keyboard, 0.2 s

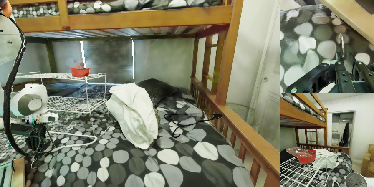R -500 485 561, -6 98 -21, -96 0 27, 15. Camera 502, 0 30 95, 100 1 0

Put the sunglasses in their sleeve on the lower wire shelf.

> r6 s1 z21
